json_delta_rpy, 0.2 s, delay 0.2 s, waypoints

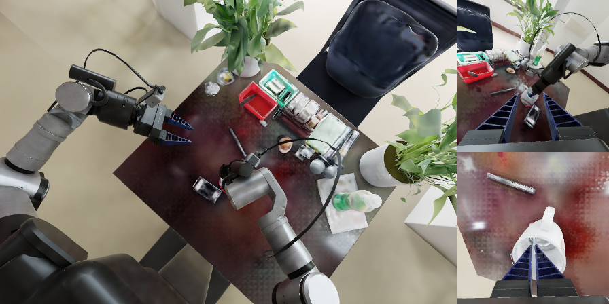R 356 99 66, 9 29 -95, 0 -96 -29, 9. L 355 252 296, 44 -82 -38, -70 -57 42, 51. Camera 278 38 932, 17 14 -97, 65 -76 0

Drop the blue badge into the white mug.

{"right": {"position": {"x": -0.1, "y": 1.7, "z": 0.8}, "rotation": {"roll": 0.2, "pitch": 0.0, "yaw": 0.2}}, "left": {"position": {"x": 0.5, "y": 1.0, "z": 0.4}, "rotation": {"roll": 0.1, "pitch": -0.3, "yaw": 0.2}, "grip": 0.52}}
